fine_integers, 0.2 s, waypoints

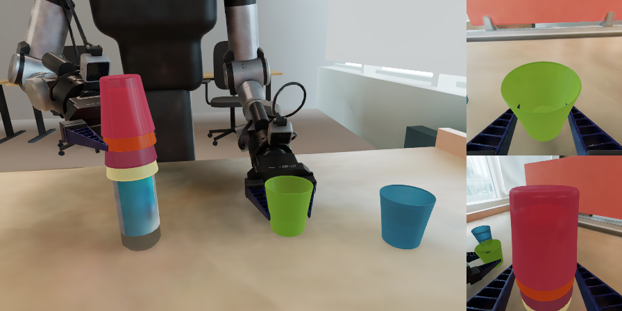R 467 -7 182, 78 61 -13, 62 -78 0, 77. L 483 240 44, 98 -3 -20, -3 -100 -1, 66. Camera 965 109 311, -95 8 -31, 10 99 -3
46718,-746,18192,-19717,-6822,-17215,7713,48299,23968,4447,24235,-525,19788,6581

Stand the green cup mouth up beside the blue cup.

46687,-841,17583,-19780,-6801,-17126,10292,48268,23973,3802,24260,-534,19770,9934
